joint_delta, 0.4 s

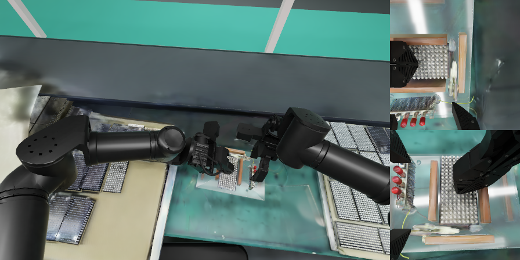R joints -69 -55 79 -110 -15 67 77, 399 -223 27, -24 15 -96, 95 -18 -26, 99. L joints 92 160 73 -93 159 19 43, 397 -129 26, 0 -42 -91, -18 -89 41, 0. Camera 163 -4 740, 50 1 -87, 1 -100 0

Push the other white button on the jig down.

R474495502485502515525498 L502501499502498499498500
